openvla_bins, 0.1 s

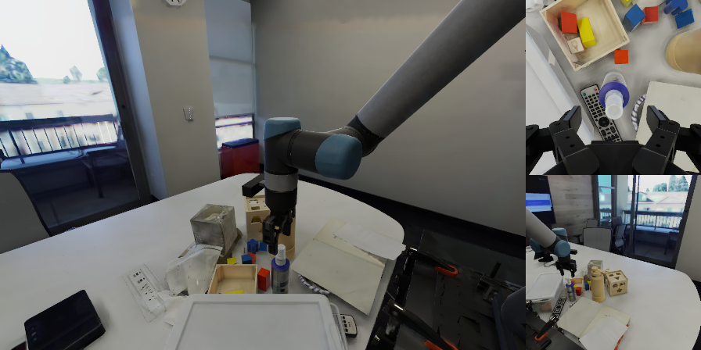R 44 168 540, 2 93 36, 49 -33 81, 74. Camera 563, -2 -93 -36

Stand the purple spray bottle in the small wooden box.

128 133 130 127 128 128 156
